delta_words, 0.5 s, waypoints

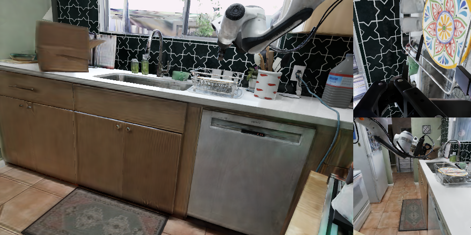R 242 -2 1159, 11 43 90, -13 90 -42, 68. Camera 256, 3 32 95, 100 -10 0

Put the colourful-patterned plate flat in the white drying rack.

R right 11 down 12 near 11 tipnear 2 cw 1 tipright 1 open 21
